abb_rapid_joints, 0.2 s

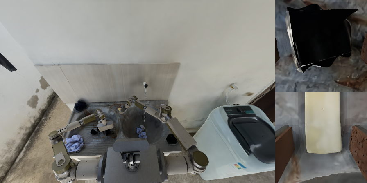R joints -11 108 -28 82 60 -1, 620 111 18, 26 28 -92, 74 -67 1, 54. L joints 19 49 -93 101 -81 112, 403 275 -53, -8 -1 -100, 26 -97 -1, 80. Camera -111 -14 1163, 68 -4 -74, -5 -100 1
T_ROB_R: MoveAbsJ [-10.8,108.1,-28.2,82.5,60.0,-1.4], vmax, fine, tool0;
T_ROB_R: g_MoveTo 53.9;
T_ROB_L: MoveAbsJ [18.8,49.4,-93.2,101.1,-80.8,111.6], vmax, fine, tool0;
T_ROB_L: g_MoveTo 80.4;

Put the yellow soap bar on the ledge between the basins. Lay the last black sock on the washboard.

T_ROB_R: MoveAbsJ [-10.8,108.1,-28.3,82.5,60.0,-1.4], vmax, fine, tool0;
T_ROB_R: g_MoveTo 54.4;
T_ROB_L: MoveAbsJ [17.5,49.0,-93.9,100.1,-81.7,111.3], vmax, fine, tool0;
T_ROB_L: g_MoveTo 79.8;
